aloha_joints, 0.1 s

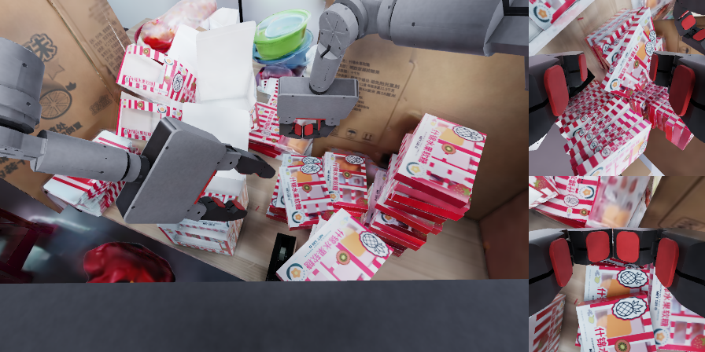R joints 5 104 133 30 -61 55 46, 721 -122 206, 40 -3 -92, -8 -100 0, 1. L joints -10 63 -2 -117 103 -59 43, 464 35 278, 35 -54 -77, 49 -59 64, 106. Torso joints 581. Base. Head 0 54. Camera 137 0 801, 58 1 -82, -1 -100 -1
[-0.181, 1.099, -0.029, -2.041, 1.792, -1.031, 0.742, 1.00, 0.092, 1.821, 2.324, 0.518, -1.069, 0.966, 0.806, 0.01, 0.581, 0.000, 0.000, 0.000, 0.000, 0.949]

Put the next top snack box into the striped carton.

[-0.144, 1.089, -0.029, -2.013, 1.754, -1.000, 0.862, 1.00, 0.092, 1.821, 2.324, 0.518, -1.069, 0.966, 0.806, 0.00, 0.581, 0.000, 0.000, 0.000, 0.000, 0.947]
